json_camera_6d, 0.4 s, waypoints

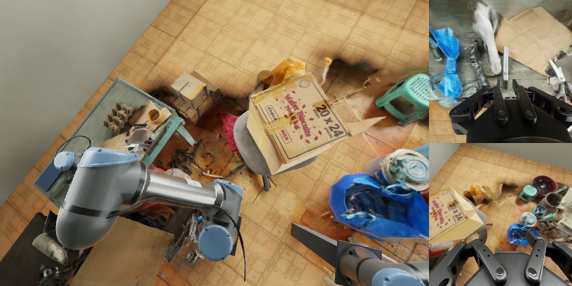R 673 38 456, 22 -22 95, 97 19 -18, 87. L -550 145 1058, 11 25 96, 54 -83 15, 32. Camera 1047, -11 -25 -96
{"right": {"position": [0.673, 0.038, 0.456], "rotation": [0.144, -0.955, -0.259, 0.965, 0.193, -0.176], "gripper": 0.087}, "left": {"position": [-0.550, 0.145, 1.058], "rotation": [-0.832, -0.508, 0.222, 0.544, -0.825, 0.150], "gripper": 0.032}}

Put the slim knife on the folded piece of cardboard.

{"right": {"position": [0.673, 0.038, 0.456], "rotation": [0.144, -0.955, -0.259, 0.965, 0.193, -0.176], "gripper": 0.087}, "left": {"position": [-0.543, 0.154, 1.093], "rotation": [-0.834, -0.504, 0.224, 0.540, -0.828, 0.150], "gripper": 0.032}}
